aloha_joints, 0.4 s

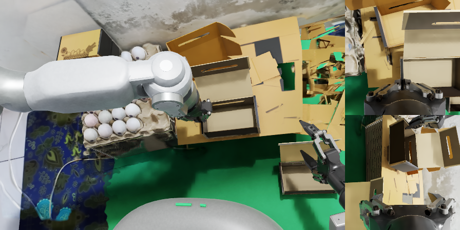R joints -35 6 -58 112 -18 -7 29, 366 -257 268, 75 47 -47, 51 6 86, 96. L joints 163 71 -104 -90 -162 6 -69, 416 -9 240, 4 0 -100, 12 -99 0, 6. Camera 161 -203 1006, 32 33 -89, 10 -94 -32
[2.844, 1.233, -1.815, -1.569, -2.824, 0.099, -1.208, 0.06, -0.619, 0.098, -1.019, 1.950, -0.315, -0.119, 0.501, 1.00]

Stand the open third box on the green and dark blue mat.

[2.818, 1.098, -1.766, -1.779, -2.807, 0.032, -1.200, 0.03, -0.619, 0.098, -1.019, 1.950, -0.315, -0.119, 0.501, 1.00]
